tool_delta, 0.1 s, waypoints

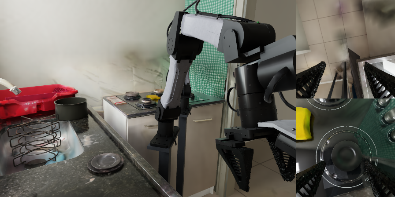R 220 325 1461, -13 85 51, 97 1 23, 90. L 201 212 298, 9 95 -31, -96 0 -29, 93. Camera 348, 0 23 97, 100 0 0

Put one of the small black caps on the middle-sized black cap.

R514502509500500501499 L500500500499500501501
